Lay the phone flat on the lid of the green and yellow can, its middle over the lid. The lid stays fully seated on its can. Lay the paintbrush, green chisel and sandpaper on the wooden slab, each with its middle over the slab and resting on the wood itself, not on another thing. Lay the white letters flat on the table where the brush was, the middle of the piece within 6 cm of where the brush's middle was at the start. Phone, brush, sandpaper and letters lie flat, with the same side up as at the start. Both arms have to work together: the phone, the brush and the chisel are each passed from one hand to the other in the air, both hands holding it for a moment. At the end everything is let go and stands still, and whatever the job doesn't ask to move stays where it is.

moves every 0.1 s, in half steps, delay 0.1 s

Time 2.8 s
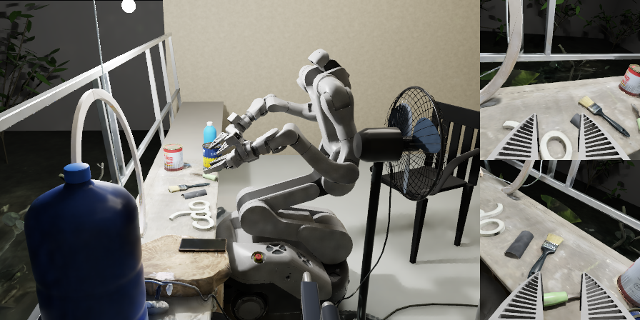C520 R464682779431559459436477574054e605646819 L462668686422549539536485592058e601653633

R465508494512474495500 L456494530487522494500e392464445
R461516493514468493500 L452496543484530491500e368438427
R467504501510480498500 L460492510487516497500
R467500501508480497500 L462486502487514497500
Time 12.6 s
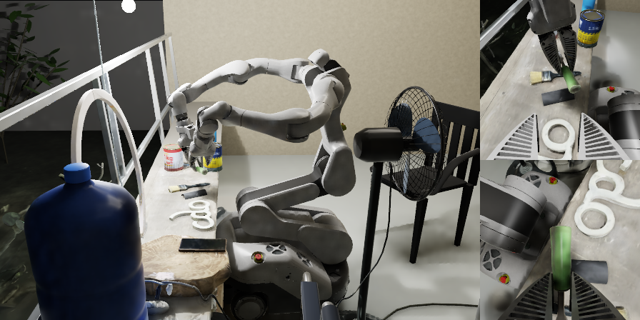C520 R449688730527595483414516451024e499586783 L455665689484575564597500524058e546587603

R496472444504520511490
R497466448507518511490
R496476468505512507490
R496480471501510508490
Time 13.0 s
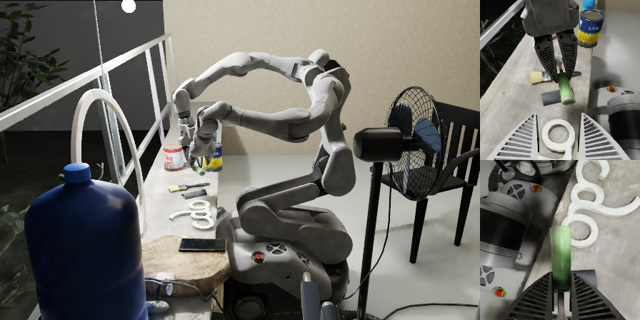C520 R449684720520597483408512462024e499576781 L455665689484575564597500524058e546587603

R498480472501512511490e505444497
R499478473502512510490e506446492
R496480480502508510490
R497484485502508507490
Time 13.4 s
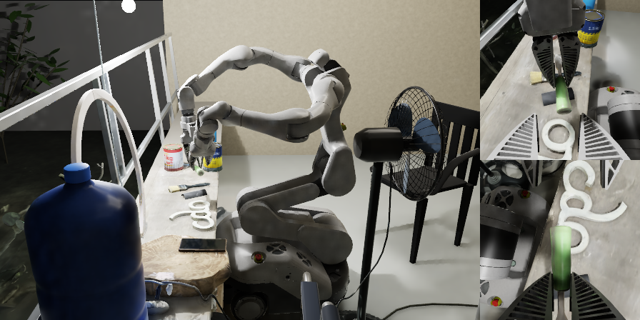C520 R449681714512598483405507469024e500568780 L455665689484575564597500524058e546587603

R499488489500506506490
R499486483501506508490
R498482477502510510490
R497486485502506507490
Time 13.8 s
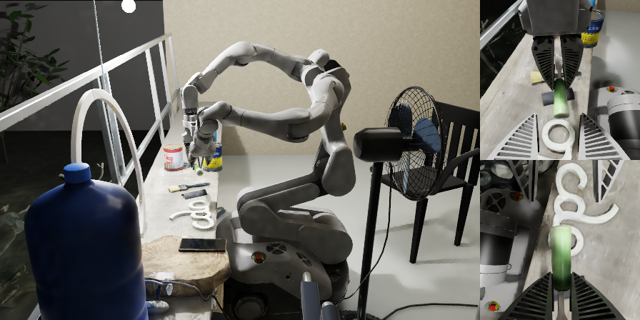C520 R449679711507598483403502474024e501564779 L455665689484575564597500524058e546587603

R498494496
hold
R497496500
R497496500
hold
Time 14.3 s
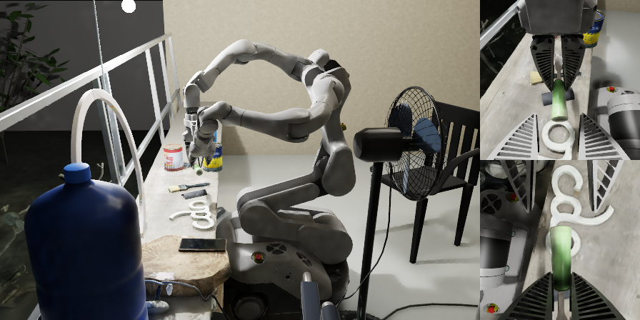C520 R449678710504599484403500476024e501562779 L455665689484575564597500524059e546588603

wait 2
L498512509
L496526517
L498536524
L498536524
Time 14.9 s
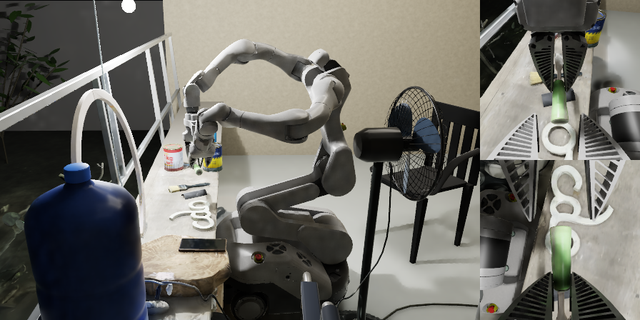C520 R449678710504599483403500476024e501562779 L454668691484575564597501524059e545589604

L497532521498498499500
L496526517
L500520513
L499518507
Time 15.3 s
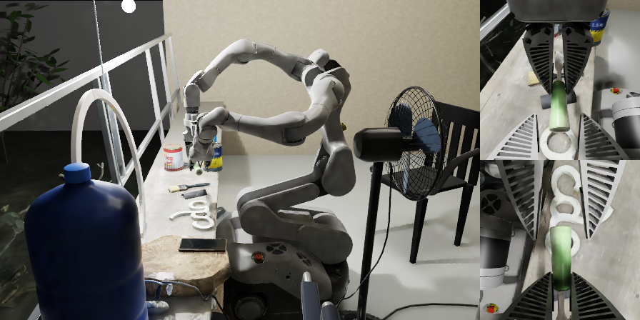C520 R449678710504599483403500476024e501562779 L453673695483575564597501524059e543591606

L499516504
L500514506
L500514506
L499514504
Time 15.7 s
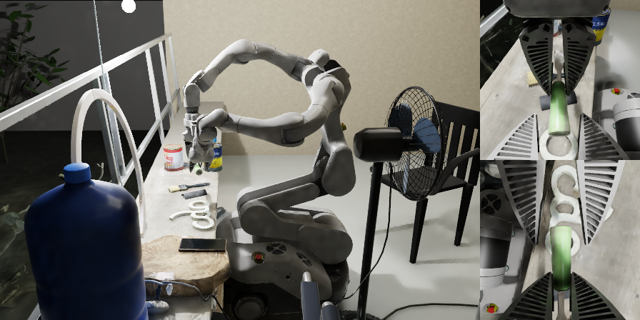C520 R449678710504599483403500476024e501562779 L452675697483575564597500525059e542593607

L499510502
L500510503
L500512503
L502510501500500500460
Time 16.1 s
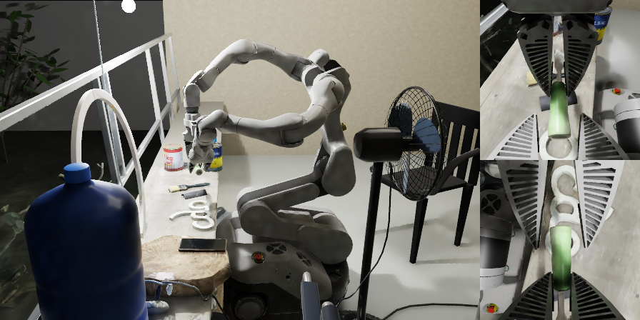C520 R449678710504599483403500476024e501562779 L452677698484575564597500525059e541593607

L500506500500500500460
L498504499500500500461
L500502497500500500470
L500502497500500500470
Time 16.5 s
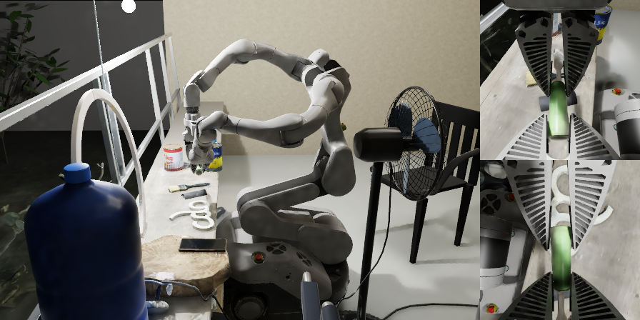C520 R449678710504599483403500476024e501562779 L452677698484575564597500525031e541594608

L501502498500500500470
hold
hold
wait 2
R500500500500500500533
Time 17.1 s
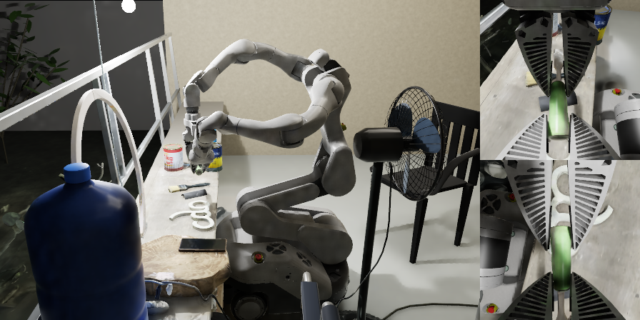C520 R449678710504599483403500476023e501562779 L452677698484575564597500524031e541594608

R500500500500500500533
R500500500500500500522
R500500500500500500505
hold
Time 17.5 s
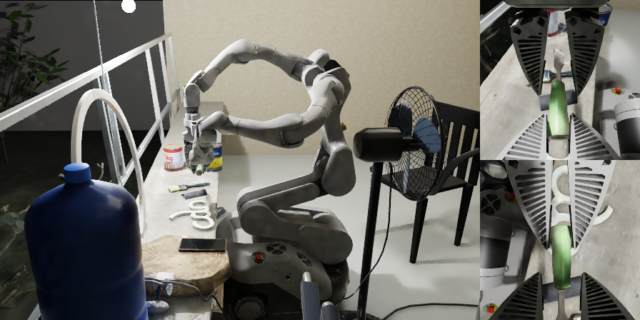C520 R449678710504599483403500476054e501562779 L452678698484575564597500525031e541594607

hold
hold
R499494504494500498540 L503500481
R498486509488500498540 L508500462
R495476515483502496535 L510500442
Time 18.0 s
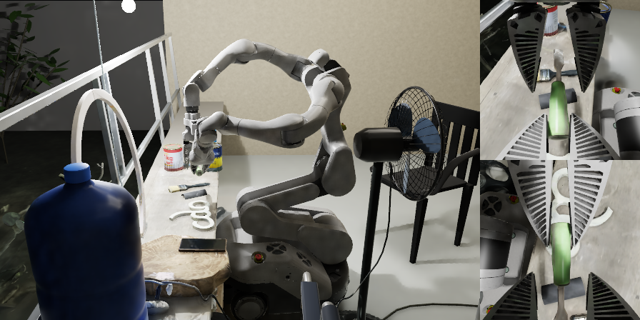C520 R449677710505598481403500476081e501562781 L453678696484575564597500524030e542593607

R493470518478502495518 L507500430
R495472522478500495509 L504500425
R495474525478500495500 L503500426500498500490
R493474523480500496500 L501500425500498497490
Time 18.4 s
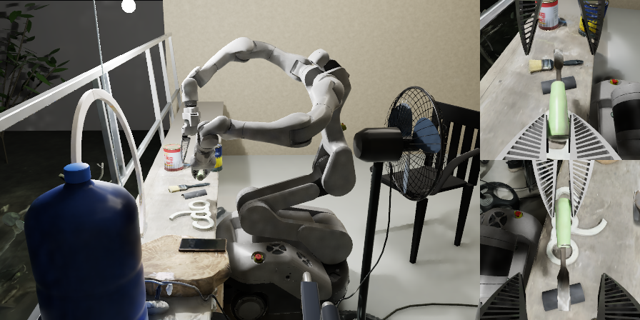C520 R449671712509594466403500476106e502561792 L455678683484575564597500524030e547592603

R492474525480502496500 L501500422500498497490
R497486519487500497500 L498498451
R500498516494500498500 L498498451503496497490
R500498513494500498500 L499498436504494493490
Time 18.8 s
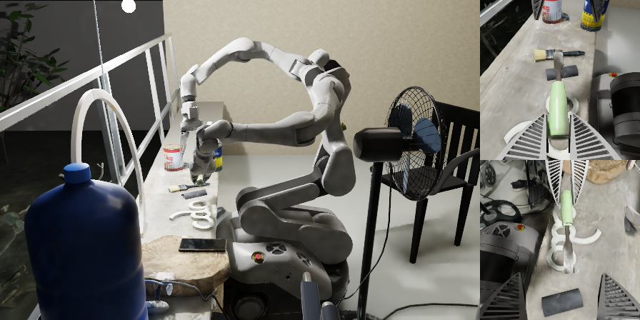C520 R448665715511588455403500476106e504563801 L456678670485575564597497526030e550590602

R498496514494500498500 L498498425504492493490
R498500512 L496498455504496495490
R499504507e501512508 L498498453502496494490
R500506506e499512507 L498496441502494491490
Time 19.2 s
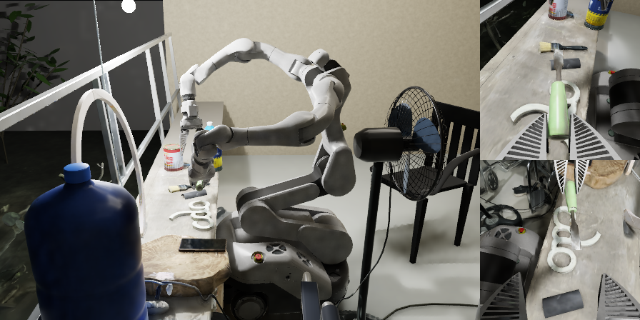C520 R447663716512587452403500476106e505564803 L456679658486575565595491530030e550590602

R501512508 L496498428502492491490
R502510507 L495498456501494496490
R500508506 L495498456501494496490e485476505
R500506506 L498498438501492493490e471456512
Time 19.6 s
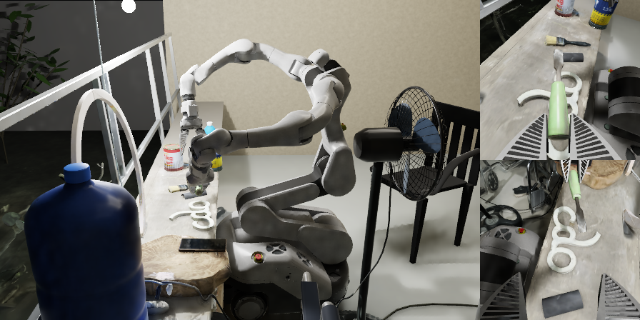C520 R447664716512587451403500476106e505565804 L457680647488575565593485534030e547588603

R500506503 L479476426498488499490
R500504503 L472466428499488502490
L482480429500486500490
L471468441499490504490
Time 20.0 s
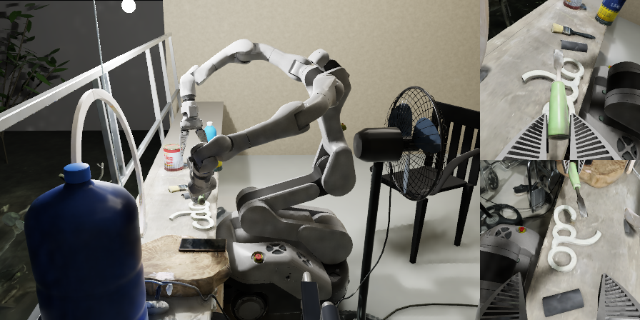C520 R447664717512587452403500476106e505566804 L458682633488576564588478542030e540581607

L481480445499490502490e475476520
L481480436496486502490
L481482439496486502490
L489492438497484500490
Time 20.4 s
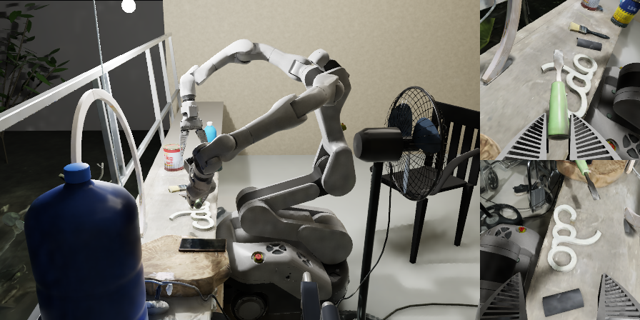C520 R447664717512587452403500476106e505566804 L456680620482577561583479551030e536577610

L493496431496480499490
L494496427494478500490
L499498455497486500490
L501500453496482502490
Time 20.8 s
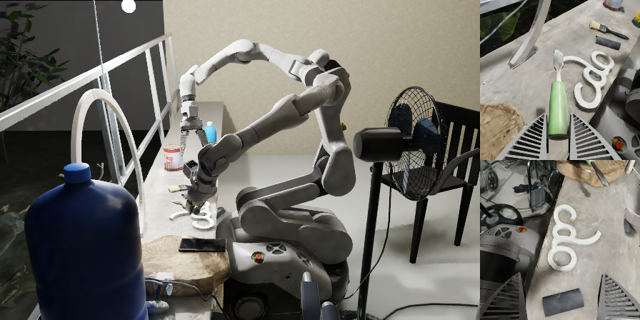C520 R447664717512587452403500476106e505566804 L456680607475579556576480562030e537577609

L499502436495474503490
L501498438495476503490
L501500438496474505490
L499502431495468506490
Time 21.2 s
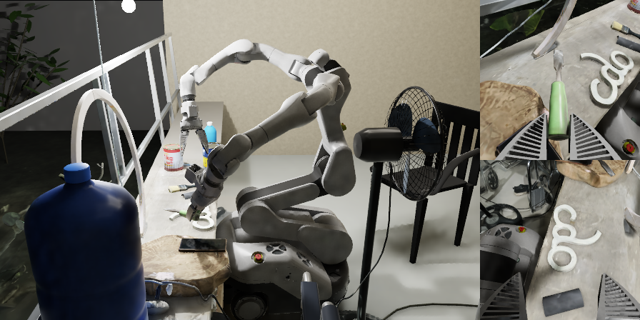C520 R447664717512587452403500476106e505566804 L455681596465580548565484574030e544574605

L500500450496476505490
L501496453495476506490
L501502438494468508490
L504502430494464510490
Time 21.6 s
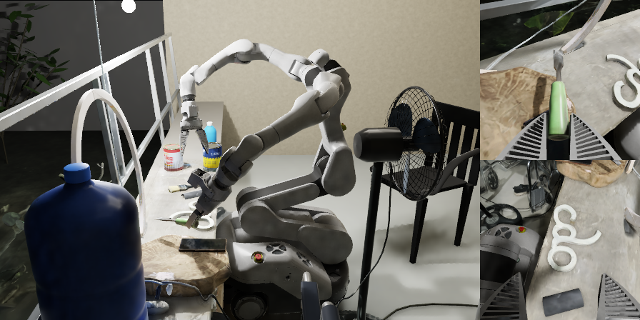C520 R447664717512587452403500476106e505566804 L455682584453581536549490586030e554572599

L503502432494464510490
L503504434495464509490
L503508434495464512490
L502512433497472510490
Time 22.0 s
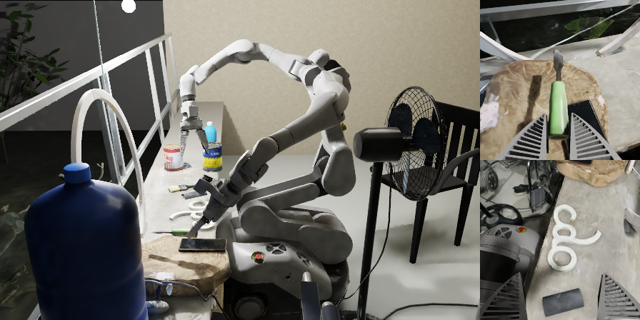C520 R447664717512587452403500476106e505566804 L457685569441579518525497597030e566572596

L489498433497480510490
L493508428496482507490
L501524438497490503490
L500528450
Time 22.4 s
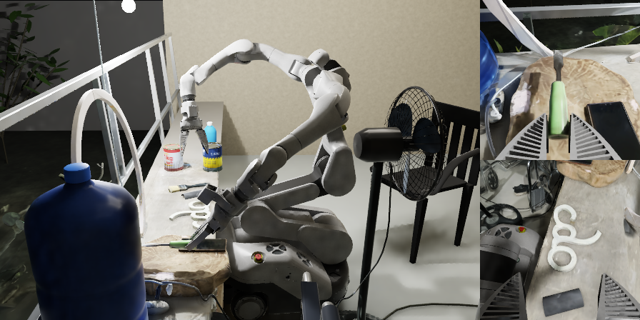C520 R447664717512587452403500476106e505566804 L456687556435575507510499599030e566574595

L500528463
L501524472
L499512483
L498514493
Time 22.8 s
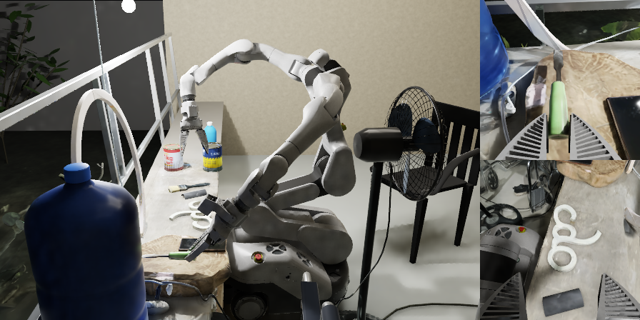C520 R447664717512587452403500476106e505566804 L457692549435576506510500600030e558578598

L494514495
L497514495
L498512496
L495510496
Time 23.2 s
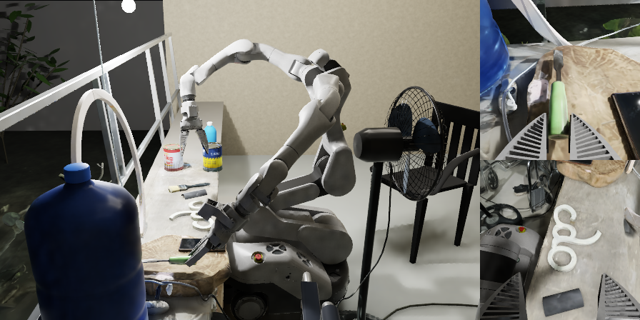C520 R447665717512587452403500476106e505566804 L457695547435576506510500600030e554581599

L494506498
L496506499
L496506499
L496506499
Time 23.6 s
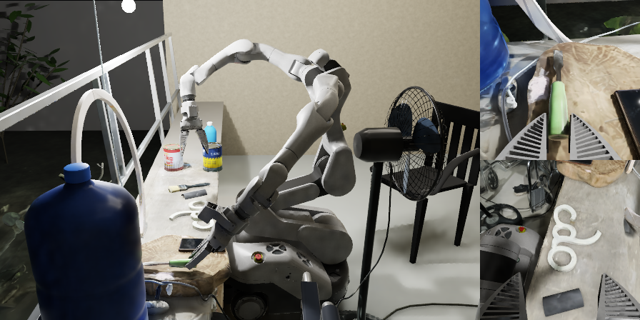C520 R447665717512587452403500476106e505566804 L457697547435576506510500600030e552584600

L496502502
L496498502
L494496500
L494494498
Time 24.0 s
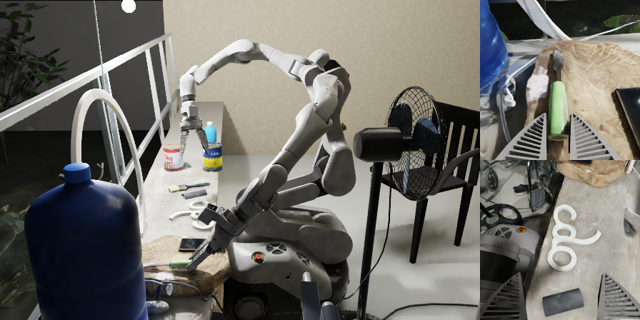C520 R447665717512587452403500476106e505566804 L457699547435576507510500599030e552585600

L494494498
L494494500
L496496502
L497498500
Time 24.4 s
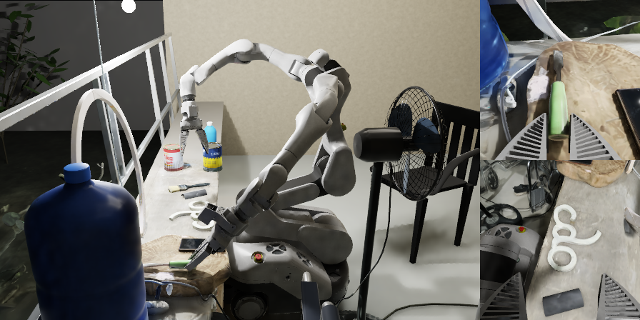C520 R447665717512587452403500476106e505566804 L457698547435576506510500599030e552585600

hold
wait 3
L500510500
L500518500
L502516501
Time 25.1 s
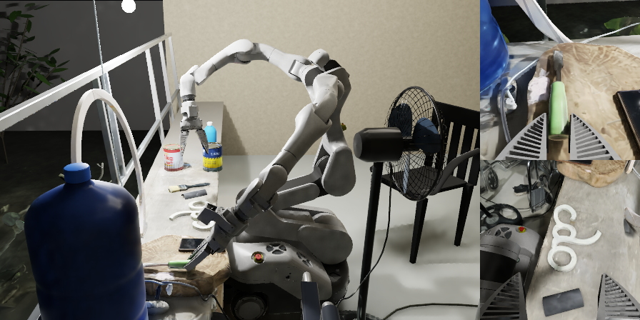C520 R447665717512587452403500476107e505566804 L456699546434575506510500600030e551586600

L502508501
L502504501500500500522
L502504501500498500522
L503502500500498500520
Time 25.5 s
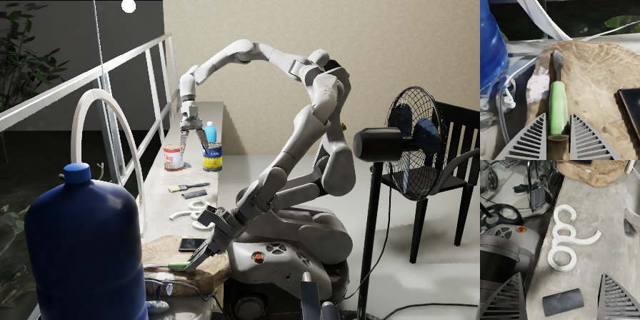C520 R447665717512587452403500476107e505566804 L456700547434575506510500600039e550587601

L504502498501500498505
L506504500
L502504501
hold
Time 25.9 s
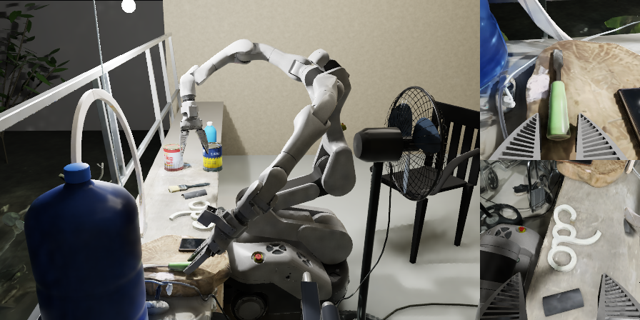C520 R447665717512587452403500476107e505566804 L456700547435575507510500600051e550587601

L503484500
L503466500
L505434512
L509412523500498497500
